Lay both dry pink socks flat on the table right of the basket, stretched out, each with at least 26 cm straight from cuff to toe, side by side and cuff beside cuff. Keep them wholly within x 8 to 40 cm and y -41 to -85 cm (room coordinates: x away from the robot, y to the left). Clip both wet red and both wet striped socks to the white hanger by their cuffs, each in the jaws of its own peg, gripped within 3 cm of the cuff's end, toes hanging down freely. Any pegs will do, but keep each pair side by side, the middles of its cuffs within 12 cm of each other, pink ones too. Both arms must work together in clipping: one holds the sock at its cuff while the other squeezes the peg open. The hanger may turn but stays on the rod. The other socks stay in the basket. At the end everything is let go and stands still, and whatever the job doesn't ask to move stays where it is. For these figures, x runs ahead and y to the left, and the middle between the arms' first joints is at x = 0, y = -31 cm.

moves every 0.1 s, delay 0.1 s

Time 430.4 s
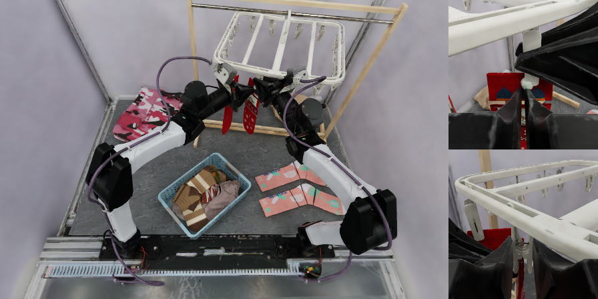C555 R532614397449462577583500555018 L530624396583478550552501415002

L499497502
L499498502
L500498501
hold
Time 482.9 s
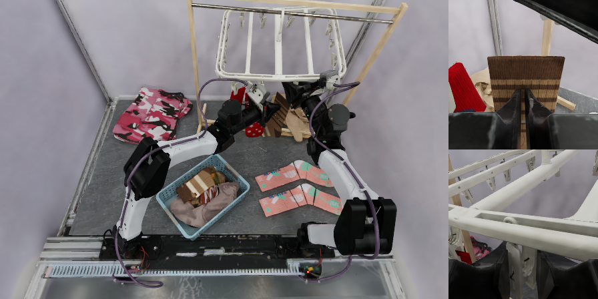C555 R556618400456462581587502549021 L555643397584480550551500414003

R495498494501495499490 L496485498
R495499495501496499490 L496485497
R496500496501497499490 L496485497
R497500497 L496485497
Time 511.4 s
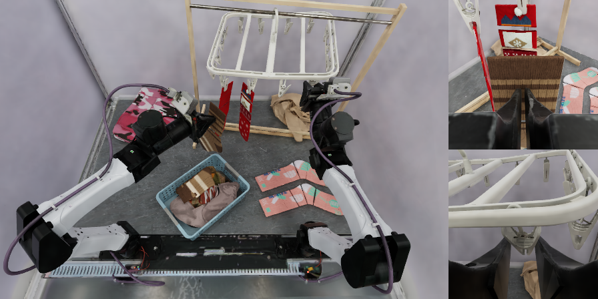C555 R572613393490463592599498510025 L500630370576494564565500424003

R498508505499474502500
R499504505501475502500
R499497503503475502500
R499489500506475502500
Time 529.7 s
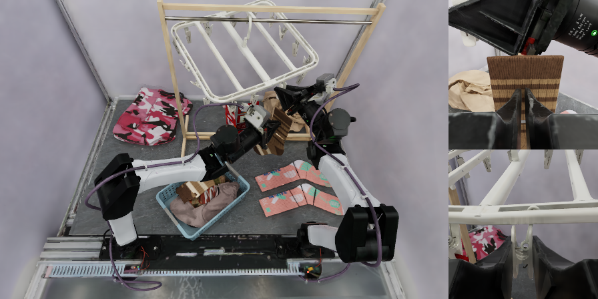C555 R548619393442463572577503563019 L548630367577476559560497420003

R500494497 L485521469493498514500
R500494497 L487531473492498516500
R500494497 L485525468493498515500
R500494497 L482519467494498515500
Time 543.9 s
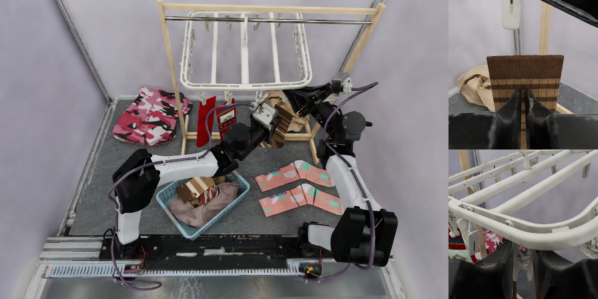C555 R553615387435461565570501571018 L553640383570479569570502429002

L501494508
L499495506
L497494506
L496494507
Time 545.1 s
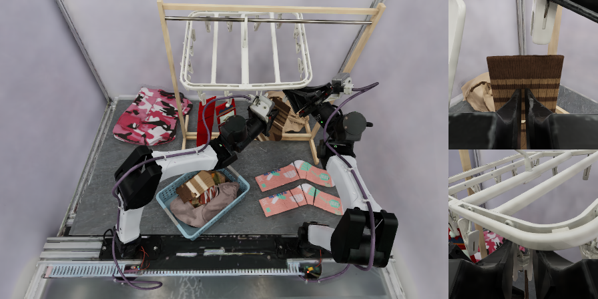C555 R553614386434461565570501571018 L552639388570477568570502429002

hold
hold
hold
hold
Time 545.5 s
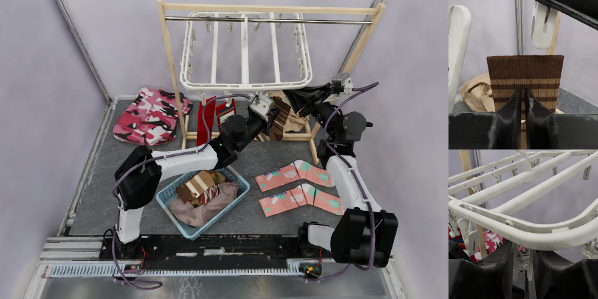C555 R553614386434461565570501572018 L552638388570478568570501428002

hold
hold
hold
hold
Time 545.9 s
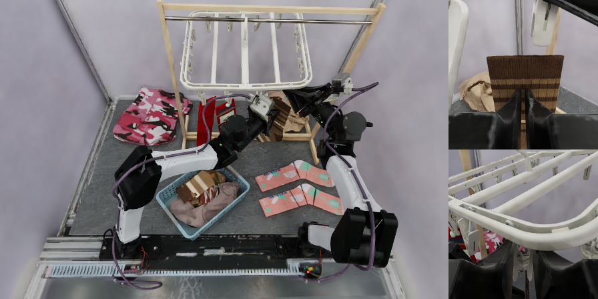C555 R553614386434461565570500572018 L552639388570478568570501428002

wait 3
L498496499
L497494499
L497490499
L497486499
L497481499
L497479499
L496479498
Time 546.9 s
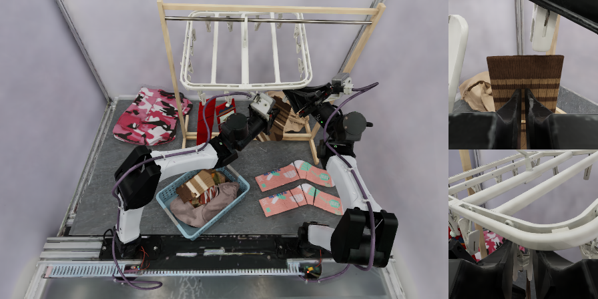C555 R553614386434461565570500572018 L552637388570479568570501428002

L496479498
L495483498
L495485497
L495487497
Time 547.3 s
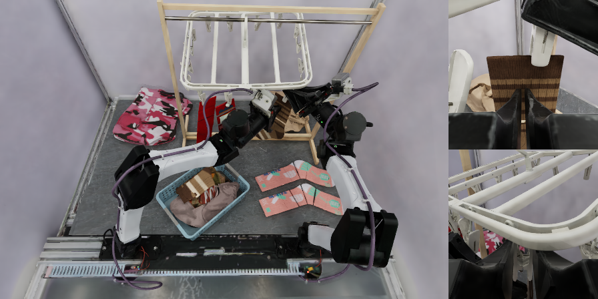C555 R553614386434461565570500572018 L553635388570480568570501428002

L494487497
L494486497
L494485497
L495486497
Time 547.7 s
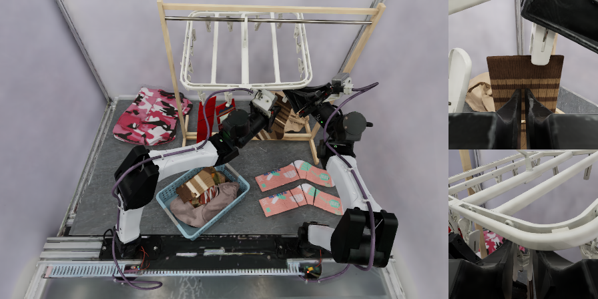C555 R553614386434461565570500572018 L552635388570480568570501428002

L496488498
L497489498502500498500
L497489499502500498500
L497489499502500497500
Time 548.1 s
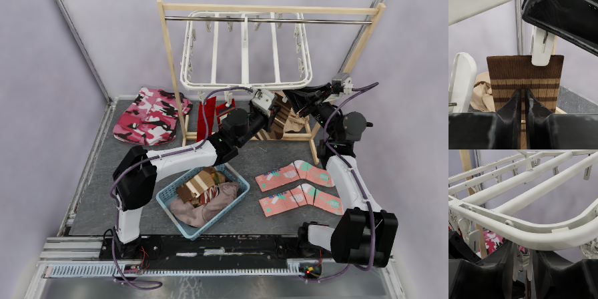C555 R553614386434461564570500572018 L552635388571481568570501428002

L498489499502500497500
L498490499502500497500
R501501502 L498490500502500498500
R500501502 L498491500502499498500
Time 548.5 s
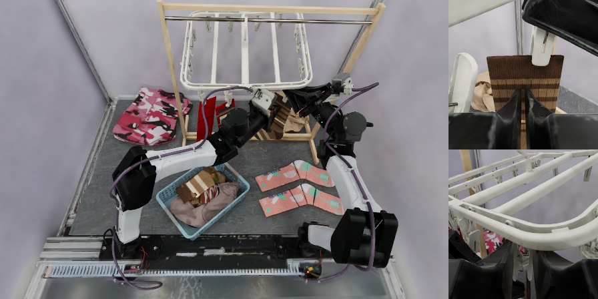C555 R553614386434461564570500572018 L552634387571481568569501428002

R501502502 L498491500502500498500
R501502502 L498491500502500497500
R500502502 L498491500502500497500
R500502502 L498492500502499498500
R500502502 L498492500502499498500
R501502502 L498492500
R500502502 L499493499
R501502502 L499493499
R501502502 L499493499
R500502502 L499494500
R500503502 L499494500
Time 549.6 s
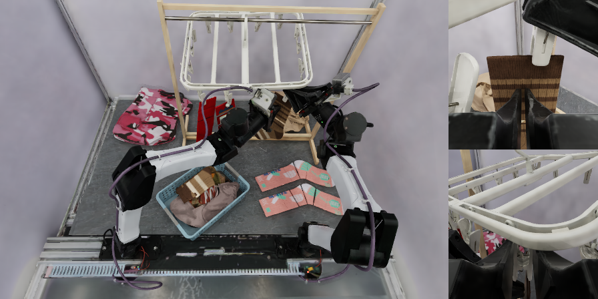C555 R553613386434460564570499572018 L552634387571481568569502428002

R500503502 L499494499
R500503502 L499495499
R500503502 L499495500
R500503502 L499495500
R500503502 L499496500
R500503502 L499496500
R500503502 L499496499
R500504502 L499497500
R500504502 L499497500
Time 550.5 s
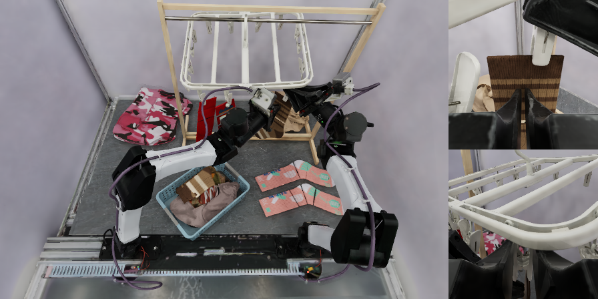C555 R553613386434460564570499572018 L552633387571480568569502428002

R500504502 L499498500
R500504502 L499498500
R500505502 L499501499
R500505502 L499505499
R500505502 L498508499
R500505503 L498512498
R500505503 L498511498
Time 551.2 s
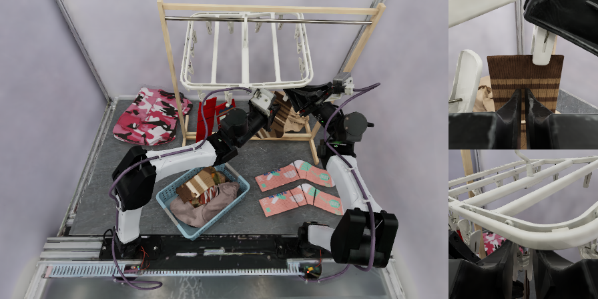C555 R553613387435461564570500571018 L550629387569473568570501429003

R500502499 L502525499496501505500
L504525499495501506500
L504526500495502506500
L504523500495502506500
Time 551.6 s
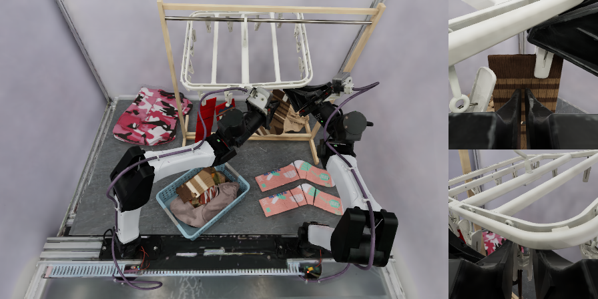C555 R553613386434461564570500571018 L550629387568472568571500429003

L504520499495502506500
L504517500495502506500
L504514500495502506500
L504511500495502506500
L505508500495502506500
L505508500495502506500
L505508500496502505500
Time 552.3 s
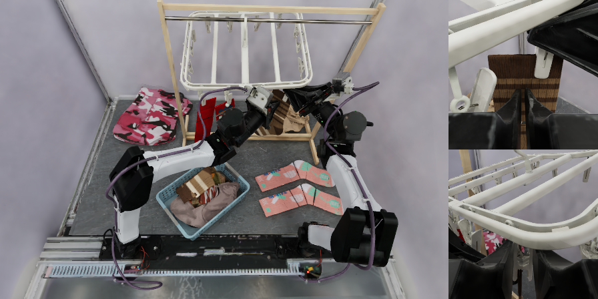C555 R553613386434461564570500571018 L550628387569474568570501429003

R500502500 L505509500496502505500
R499502499 L505509500496502504500
R499502499 L505509500496502504500
R499502499 L505509500496502504500
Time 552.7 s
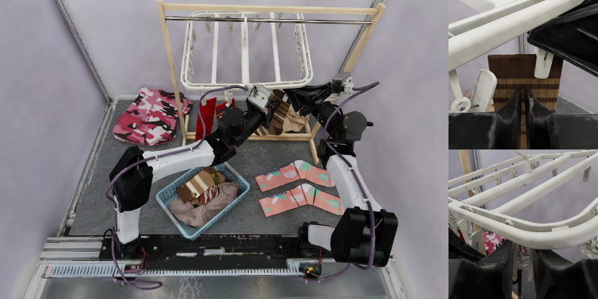C555 R553613387435460565570500571018 L550628387569474568570501429003

L504509500497502504500
R499501499 L504509500497501504500
R498501498 L504509499497501503500
R498501498 L503508500498501502500
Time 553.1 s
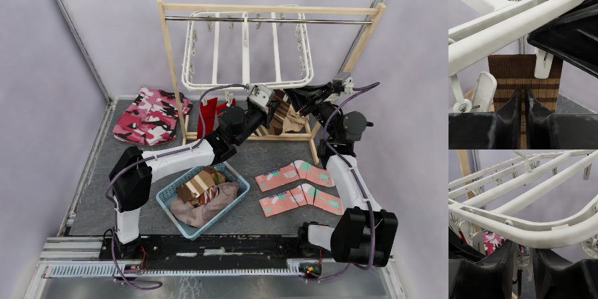C555 R554613387435460565571501571018 L550628387569476568570501429003

R498501498 L503509500
R498500498 L503508500
R498499498 L503507499
R499499498 L502507500
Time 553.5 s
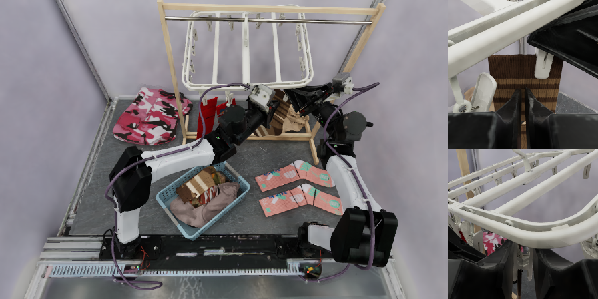C555 R554614387435460565571501571018 L550629387569477568570501429003

R499499499 L502507500
L502507500
R499500499 L502507500
R499500499500499500524 L503508500
R499499499500499500524 L503509501
R504504494500499500522 L503509501
R512499488503501501500 L502515503498499504500
R517496484506502501500 L502522505496498506500
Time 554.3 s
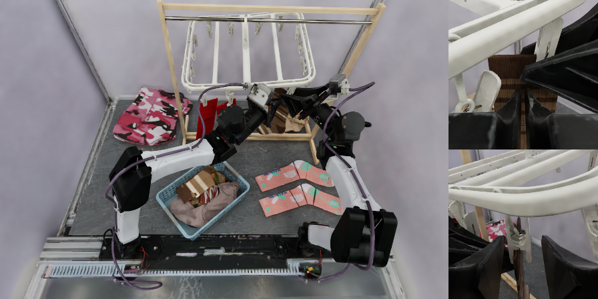C555 R554620387433466566569505572040 L551625386570471566568499427003

R517490480508501502500 L502524506495498507500
R512486480509500502500 L501523506496498507500
R508482484510500502500 L501523505496498507500
R506480485510500501500 L502522505496498506500
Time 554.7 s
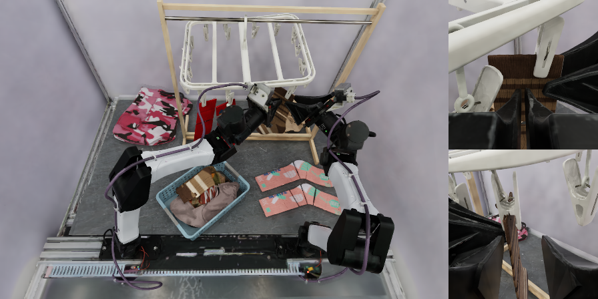C555 R558624384434468568569507572040 L550625386570472566569500427003

R505479485511501501500 L502520504496499506500
R507479485510501501500 L502517503497500505500
R507481485510501501500 L503514502498500504500
R507480486510501501500 L503511501
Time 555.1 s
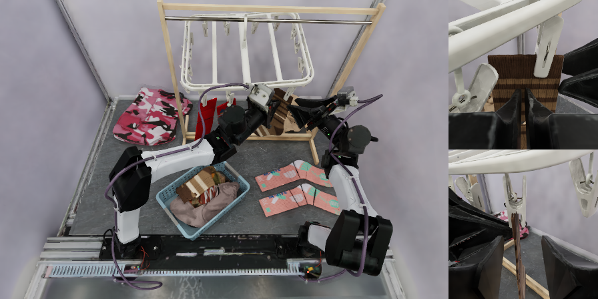C555 R560625382433467567569507572040 L550628387569477568570500429003

R506481486510501501500 L503509501
R504480488510501501500 L503508500
R502479490510501501500 L503508500
R501478491510502501500 L503507500
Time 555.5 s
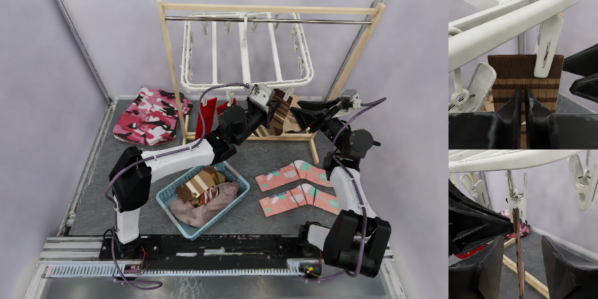C555 R561626380433467566569507572040 L550628387569477569570500429003

R501479492509502501500 L503507500
R502479493509502501500 L503507500
R502479494509502501500 L502505500
R502481495508502501500 L501502500
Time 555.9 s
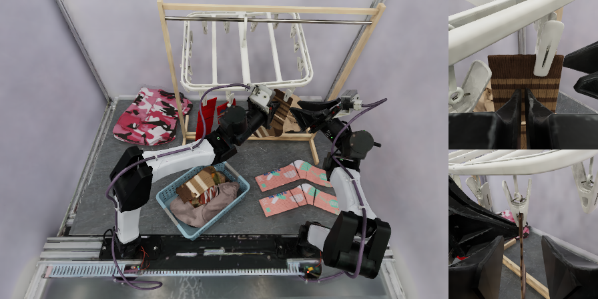C555 R561624379433466566568505573040 L551630387569478569570500429003

R502483496507502501500
R502486498506502501500
R502489499504502501500
R502493501
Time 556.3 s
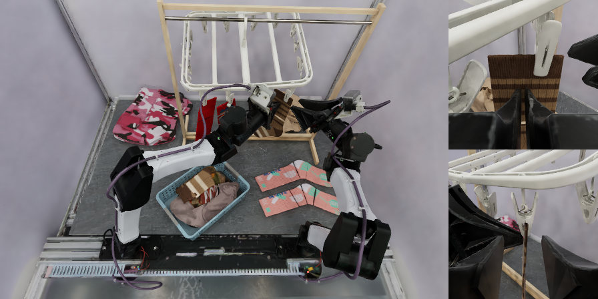C555 R561621378433462564569501572040 L551630387570478568570501429003

R502496501
R501497501
R500498501
hold
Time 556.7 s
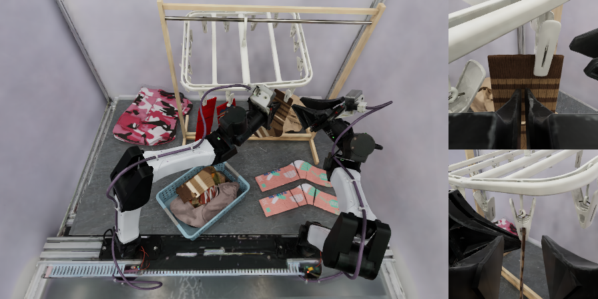C555 R561620378434461565570501571040 L551630387570478568570501429003

hold
R499502501
R499502501
R500502501
R500502501
R500502501
R500502501
R500502501
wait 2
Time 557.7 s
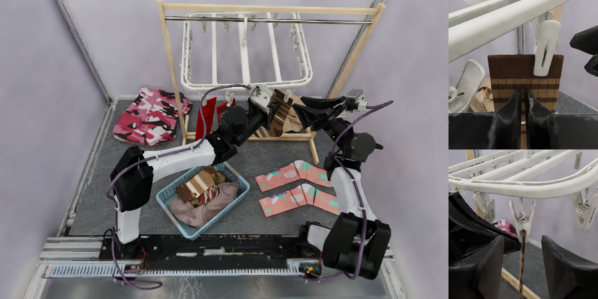C555 R561620378435461565570501571040 L551630387570478568570501429003

hold
hold
L500500500500500500514
L500500500500500499514
L500499500500500499512
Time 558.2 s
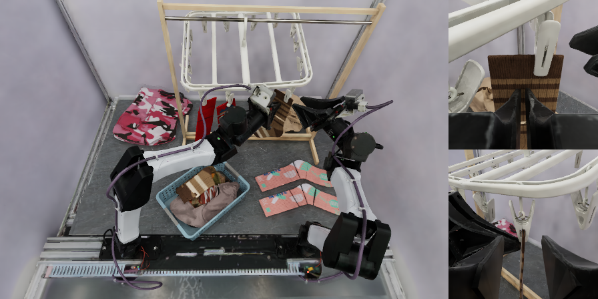C555 R561620378435461565570501571040 L551630387570478568570501428015

L499499500
L499498500
L499498500
L499497500
